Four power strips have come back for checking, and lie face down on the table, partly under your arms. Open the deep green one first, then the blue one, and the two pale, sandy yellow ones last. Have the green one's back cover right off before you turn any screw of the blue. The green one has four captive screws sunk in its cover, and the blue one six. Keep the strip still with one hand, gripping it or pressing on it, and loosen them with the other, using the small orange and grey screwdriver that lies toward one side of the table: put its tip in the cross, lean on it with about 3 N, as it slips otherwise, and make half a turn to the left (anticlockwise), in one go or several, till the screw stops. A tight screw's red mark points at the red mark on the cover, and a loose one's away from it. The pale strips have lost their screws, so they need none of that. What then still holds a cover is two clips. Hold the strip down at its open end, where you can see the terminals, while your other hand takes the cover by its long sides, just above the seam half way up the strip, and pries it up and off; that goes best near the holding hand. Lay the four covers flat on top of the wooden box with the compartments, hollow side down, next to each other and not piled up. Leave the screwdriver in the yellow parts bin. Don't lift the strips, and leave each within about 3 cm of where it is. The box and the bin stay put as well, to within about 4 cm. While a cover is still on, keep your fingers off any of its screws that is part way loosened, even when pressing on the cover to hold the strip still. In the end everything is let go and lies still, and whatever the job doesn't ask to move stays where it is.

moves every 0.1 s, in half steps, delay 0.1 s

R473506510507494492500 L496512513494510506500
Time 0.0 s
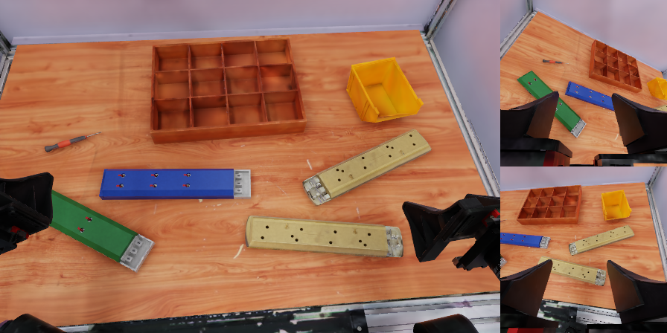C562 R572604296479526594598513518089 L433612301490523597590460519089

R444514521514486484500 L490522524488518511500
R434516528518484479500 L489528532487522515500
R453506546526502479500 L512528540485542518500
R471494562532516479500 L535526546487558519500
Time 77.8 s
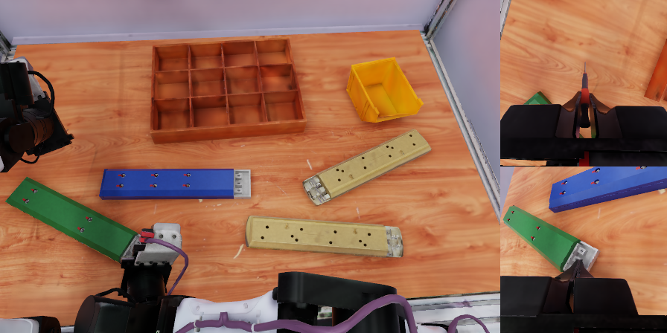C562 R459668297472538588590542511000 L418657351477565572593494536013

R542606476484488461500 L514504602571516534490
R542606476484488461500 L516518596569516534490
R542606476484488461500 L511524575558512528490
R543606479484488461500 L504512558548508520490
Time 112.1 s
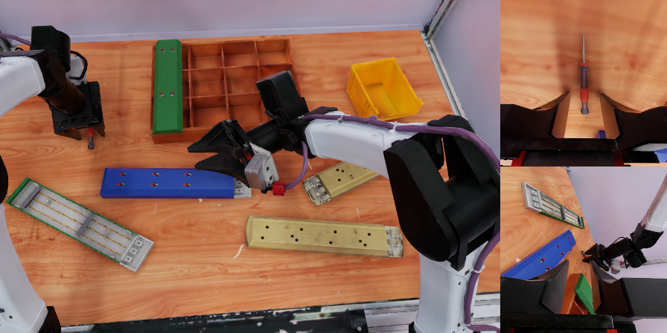C562 R484640327411511456472411536035 L420676362494595530597499522050

L497498509
L497498508
L497498508
L497498508
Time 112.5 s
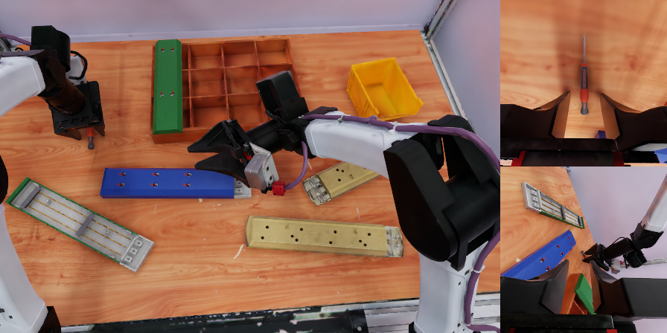C562 R484640327411511456472411536035 L420676362494595530597499523050

L498498506
hold
hold
L500500500500500500460
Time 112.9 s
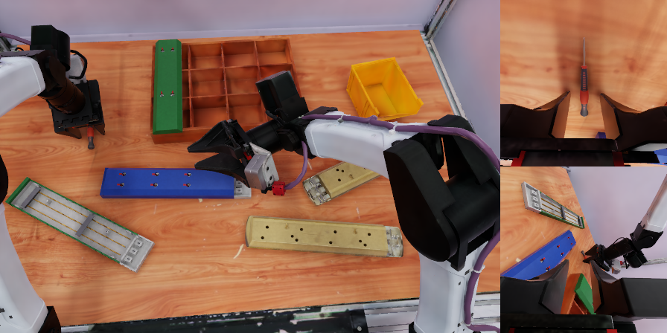C562 R484640327411511456472411536035 L420676363493595531597499523045

L500500500500500500460
L500500500500500500461
L501500496497500501486
L499500496497500501487
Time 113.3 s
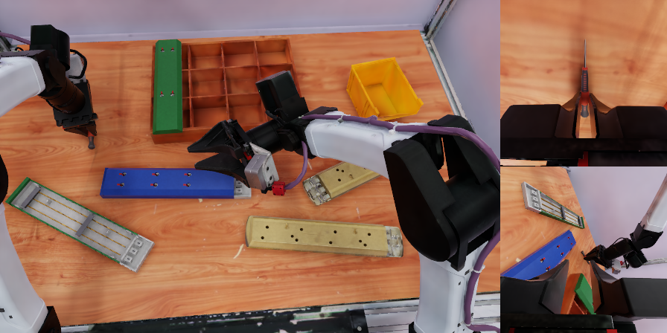C562 R484640327411511456472411536035 L420676363493595532597499523014

L499500496497500501487
L501472484
L503446472
L504424461
L508400450498504499490
L513380448503506499490
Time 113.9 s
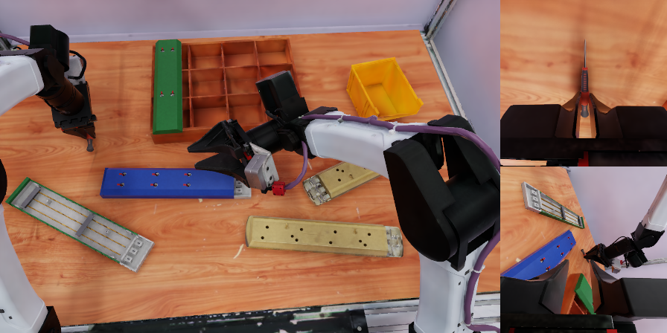C562 R484640327411511456472411536035 L420673360493596528597500523014

L517382449503508499490
L534402437497518495490
L552424427492530493490
L553444431489532494490
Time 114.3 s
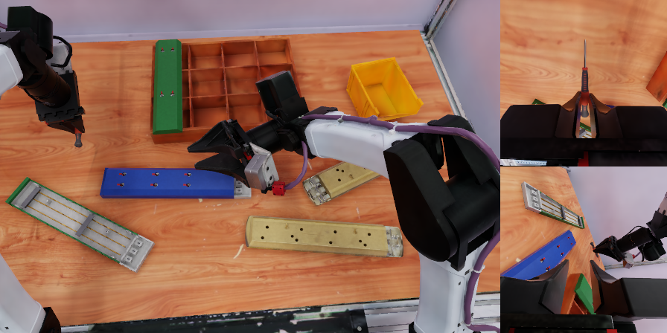C562 R484640327411511456472411536035 L421660354494595529598500521014

L568450424486538491490
L574456417485542489490
L563464426487536489490
L565462420485538487490
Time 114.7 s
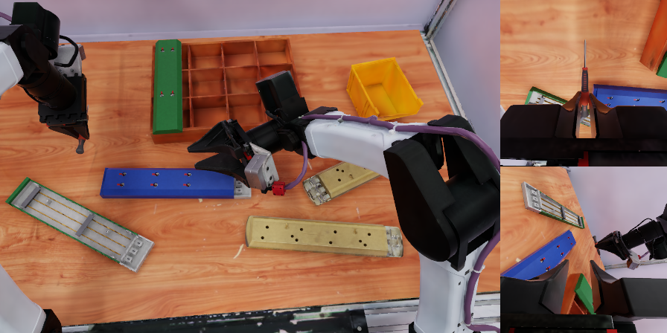C562 R484640327411511456472411536035 L429654345501597523600498504014

L566458421485542487490
L560462427487536487490
L566460421485540487490
L568458415485542487490
